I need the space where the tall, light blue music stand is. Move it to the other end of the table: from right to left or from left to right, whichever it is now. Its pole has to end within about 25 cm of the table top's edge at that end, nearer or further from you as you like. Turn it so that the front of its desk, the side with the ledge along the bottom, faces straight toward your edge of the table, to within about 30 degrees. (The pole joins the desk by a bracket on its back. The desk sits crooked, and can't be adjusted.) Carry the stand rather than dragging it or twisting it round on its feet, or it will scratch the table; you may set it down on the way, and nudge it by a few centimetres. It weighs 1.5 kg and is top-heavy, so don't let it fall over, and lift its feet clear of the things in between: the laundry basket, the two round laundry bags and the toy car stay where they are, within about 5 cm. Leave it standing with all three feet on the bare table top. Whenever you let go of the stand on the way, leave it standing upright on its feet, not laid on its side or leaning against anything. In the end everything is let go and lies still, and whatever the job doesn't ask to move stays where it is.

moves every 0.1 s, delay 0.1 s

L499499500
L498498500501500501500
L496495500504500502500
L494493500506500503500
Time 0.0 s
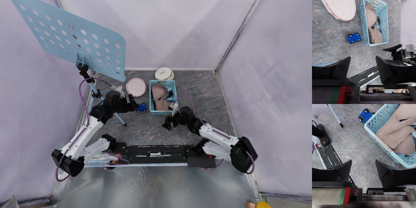C560 R521718338424553539558526577084 L466691352543564564587453489085

L491489500509500505500
L487485500512499506500
L485481500516499508500
L483478501518499509500
L482474502522499510500
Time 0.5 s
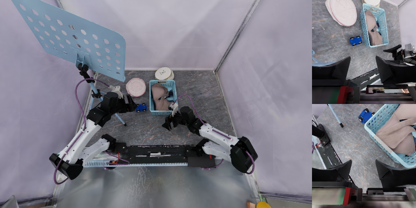C560 R521718338424553539558526577084 L463686352540557572589458483085

L481472504524498510500
L481468505526497509500
L482465507528496508500
L483463510529495506500
L483461510530495505500
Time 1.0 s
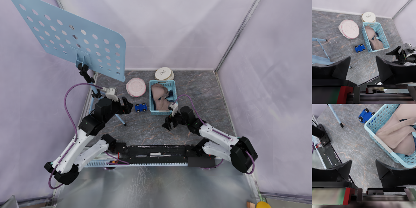C560 R521718338424553539558526577084 L457675350536537586592472474085

L483457510530493503500
L483454509531493502500
L484452508531492501500
L482452508530490500500
L480451506529489499500
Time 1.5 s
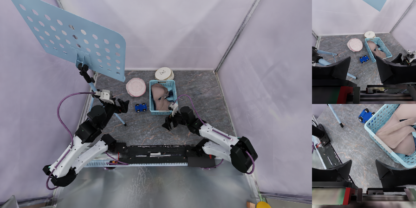C560 R521718338424553539558526577084 L452663352530508595594484471085

L479450505529488498500
L476452504528486498500
L476453502527485497500
L474455501525483497500
L472458500524482496500
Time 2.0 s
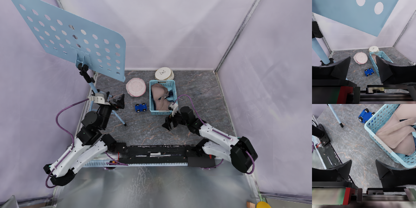C560 R521718338424553539558526577084 L447650354517479596598490480085

L469462499521480497500
L467465498520478497500
L467470497517477498500
L468477499514475498500
L469486501509473501500
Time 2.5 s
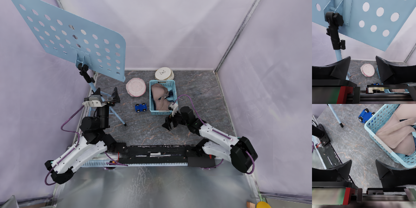C560 R521718338424553539558526577084 L437641354494458591599490502085

L469493502506472502500
L469499501503472503500
L470502500502474503500
L476501498501480502500
L478503498500482502500
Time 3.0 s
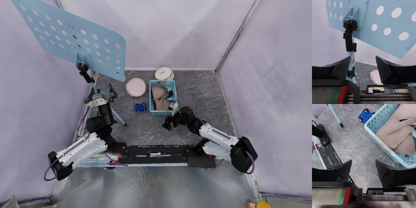C560 R521718338424553539558526577084 L429641356470455584595493531085

L482504497499485502500
L484507499497486503500
L489507500497489504500
L490507501496490504500
L491508501496490504500
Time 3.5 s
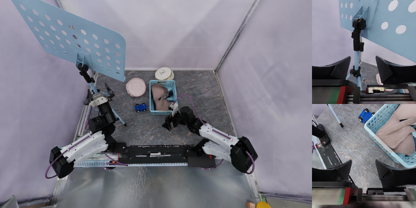C560 R521718338424553539558526577084 L425642355458455579590493543085

L493509503495490505500
L494509503495491505500
L495508502496493505500
L495505501497495504500
L497504500498496503500
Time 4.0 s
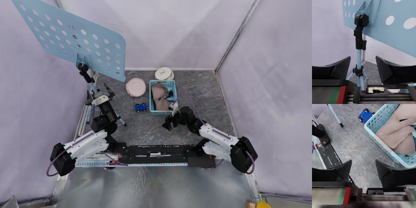C560 R521718338424553539558526577084 L423644355453457577586495551085

L499503501497497503500
L500503502497498504500
L501503503497499504500
L501502503498499504500
L501502502498499503500
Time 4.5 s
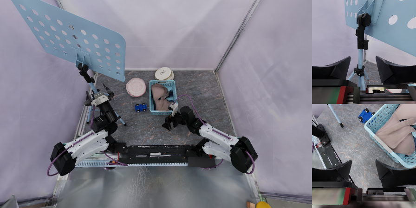C560 R521718338424553539558526577084 L422644355451458576585495553085

L502501502498500503500
L502501502
L502501502
hold
hold
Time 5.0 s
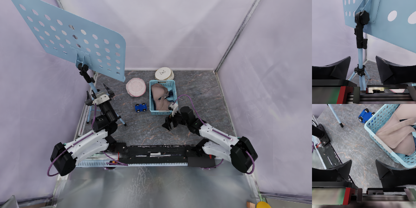C560 R521718338424553539558526577084 L422645356452458577585500553085

L500498499
L500497499
L500497499
L493498504502498499486
L487499508502495499486
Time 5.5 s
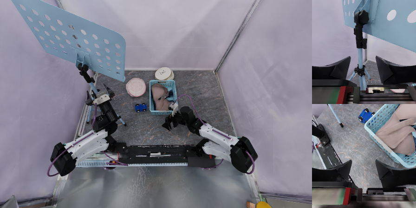C560 R521718338424553539558526577084 L422645356452458577584500553081

L482500514501493499474
L485500517501494499484
L490499518500496499489
L497498515
L499494513502500499485
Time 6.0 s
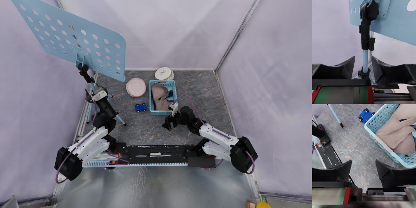C560 R521718338424553539558526577084 L414648360443459571577503563056

L497490509504499498485
L495489508504498497489
L494488508504498497500
L495487505505498497500
L494487505505498497488
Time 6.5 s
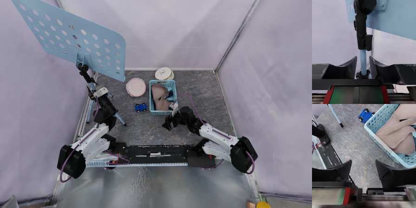C560 R521718338424553539558526577084 L413648363442459570576504565041

L495489506504498497488
L496488503505498497491
L498487501505499497500
L499487499505500497500
L499485498506500497500
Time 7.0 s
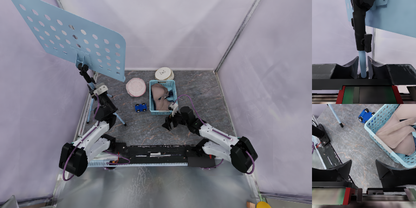C560 R521718338424553539558526577084 L412649366441459570574506567029

L499485497506500496500
L499486497506500496500
L498488497505500497500
L499494498504500497500
L499498499
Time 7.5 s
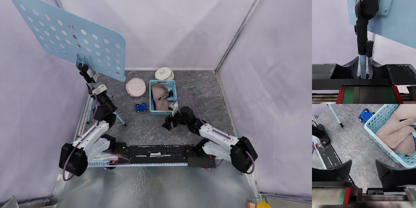C560 R521718338424553539558526577084 L412645365440457568575501566029

hold
hold
hold
hold
hold
L500501500499499500472
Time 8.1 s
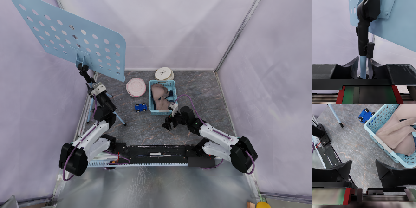C560 R521718338424553539558526577084 L412645365440457567575499566029

L499501500499499500472
L499501500499499500482
L499501499499499500482
L499496497502500500482
L500491496505501499490
R499498501 L500487494507502499490
R499496502501500501500 L500483493509502499490
R496489504502500502500 L500478491511503499490
R494483507503500504500 L501476491512503499490
R490471511505499506500 L501469489514504499490
R487460516507499509500 L502463488515504499490
R482445519510498512500 L501454487516504499490
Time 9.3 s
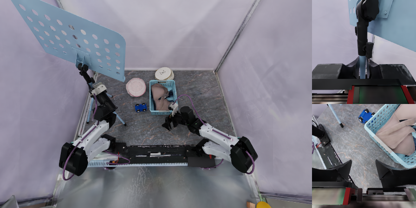C560 R520716339423551539557526578084 L412645365440457567575499566019

R480438520511498514500 L501445486518505499490
R479431520511498515500 L501434484518505500490
R478424521512497517500 L503422483520506501490
R483439516510497514500 L504423482522507502490
R488457511507498511500 L505426481525509502490
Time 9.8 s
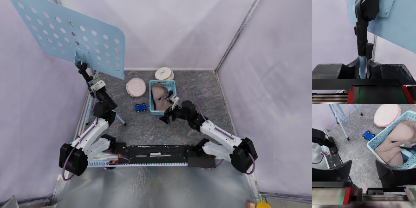C560 R514697346417536543553524581084 L410643366435465568571504570019

R492475504504498507500 L505431479528510502490
R489461507505497509500 L505416477530511501490
R490461508506497509500 L505415477531511501490
R490462508506498509500 L504416476531511501490
R493471505505498507500 L504422475532512500490
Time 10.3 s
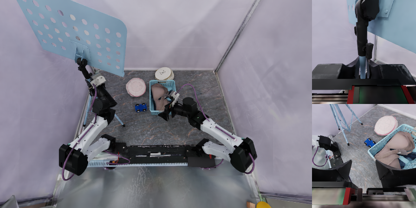C560 R513691348415531543551524582084 L411639367435466569571508570019

R494478503504498506500 L505427475532512500490
R494479503504498506500 L505429475532512501490
R495479503504499505500 L504427474533512500490
R495480503503499505500 L504427474534512500490
R497484503503500504500 L505431475533512500490
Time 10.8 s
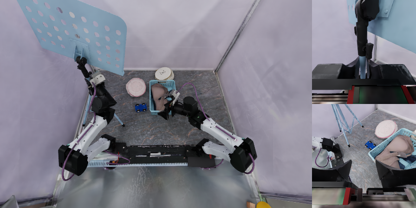C560 R512688348414527543549525583084 L410636366435466568571506570019

R494471506504499506500 L507424479530512501490
R492460508506498508500 L511418487525514503490
R488446510507497510500 L515414495519515506490
R488444510508496511500 L520417503514518509490
R488449508506495511500 L527426512509521512490
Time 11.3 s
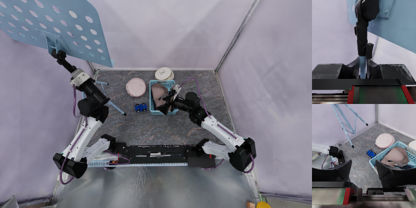C560 R508671352410513542544523587084 L406609355433456559572480567019

R489456507505495509500 L534439522505525515490
R488460506504494509500 L540450531502527517490
R488462505504494508500 L547461538501530519490
R488463505503494508500 L551468541501532519490
R489466505503494507500 L555474540502535519490
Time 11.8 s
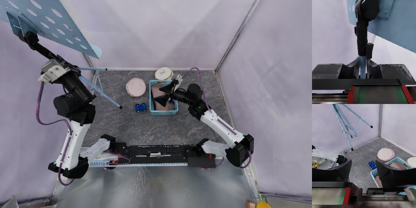C560 R503653355407499536535521591084 L407585348445446564583477551019

R489468505502494506500 L557479540503537518490
R489472506502494506495 L559486537504538517490
R489475506501494505495 L558490532505537514490
R489478507501494505500 L555491526506536512490
R489480508500494504500 L551489521508535509490
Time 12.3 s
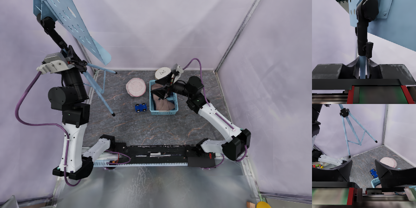C560 R498640358405489528526520595080 L423584359483444581598496518019

R489481508500494504500 L544484512510532506490
R489482508500494504500 L537478503513529503490
R490484508500494504500 L533473498515527501490
R490485509500494504500 L530470497516525499490
R491485510500495503500 L527469498517523498490
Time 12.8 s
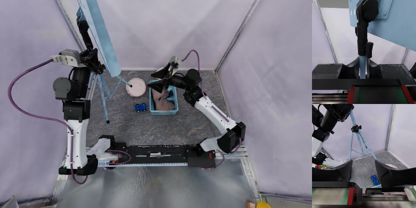C560 R494632361403482519516519597080 L440592366525455586596505474019

R491486510501495503500 L524470501516521497490
R492486510501495503500 L522469503517520496490
R493487510501495503500 L519468504517518495490
R494487511501495503500 L519467504518517494490
R495487511501495502500 L518468504517516493490
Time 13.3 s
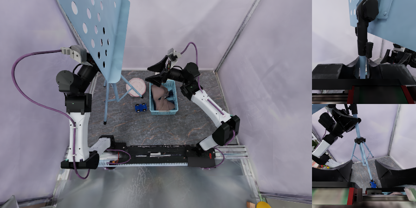C560 R490624365403476511507515599080 L456596368558463573579502439019

R496486510502496502500 L519469505517515492490
R497485509502496502500 L521471507515515491490
R499486508503497502500 L523473509513515490490
R500486508503497502500 L524476512511515489490
R501488508502498502500 L523476514509513488490
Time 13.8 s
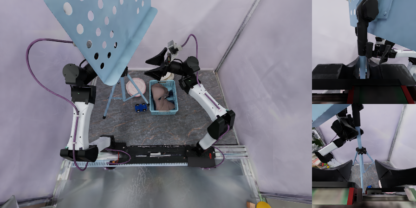C560 R490616368404471503501507600080 L470598367581466548552502415019

R502489508502498502500 L522476516508512487490
R502492507501499501500 L520476517507509487490
R502494506500500501500 L516476517506505486490
R500498506 L507475518506499485490
R500500506498500500500 L504475520504495484490
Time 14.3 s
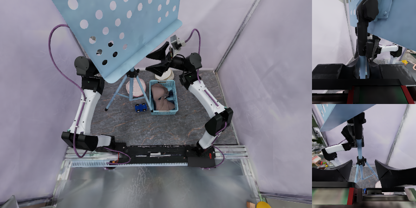C560 R491610369405468498498500600080 L483601366593470522524502403019

R499501507497501499500 L502476523502493484490
R498503508496501499500 L504479526501493484490
R498505508495501499500 L501481529499491483490
R498506508495502499500 L500483534497489483490
R498506509495502499500 L499484537495488483490
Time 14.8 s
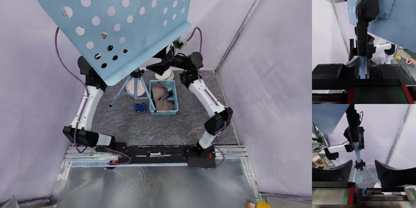C560 R491609368406468495496497600080 L486600363595471510512507401019

R498506509495502499500 L501485539494488483490
R498505508495502499500 L500485539494487482490
R498505508495502499495 L500485540493486482490
R498505507495502499495 L499485540493486482490
R499504506495502499500 L497484540493485482490
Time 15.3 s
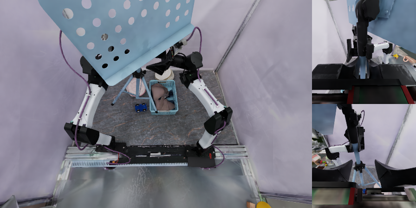C560 R491609369405468496496498600076 L488601362596472505507506400019

R499504506496502500500 L496483540493484482490
R499502505497502500500 L495482540493483482490
R500501504 L495481540494483481490
R500501503 L495481540493483481490
L494480540493482481490
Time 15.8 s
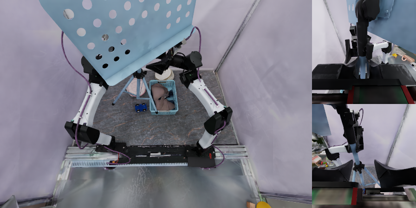C560 R491610370405469498498501600076 L489601363596473503505506400019

L493480538493482481490
L493479535493482482490
R500499498 L492478534492482482490
R500499498 L492478533493482482490
R500499498 L491478532493482482490
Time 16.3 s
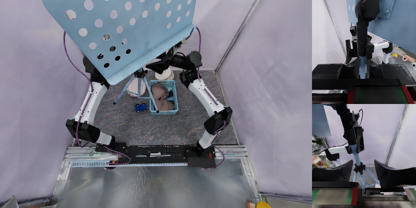C560 R491610371405469499499502600076 L490602365596471504506506400019

R500499498 L491479531493483483490
R500499498 L492481528494484484490
R500499498 L492482524495486486490
L492482520497488488490
L493482515499490489490
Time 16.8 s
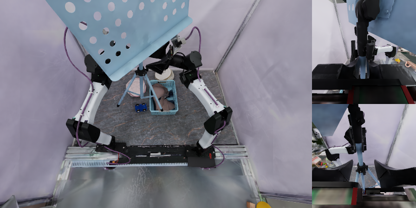C560 R491610371405469499499502600076 L489601370593465513514499401019

L493483511501491491490
L494485507502493492490
L495487504502495494490
L496490502502497496490
L497492500502498497490
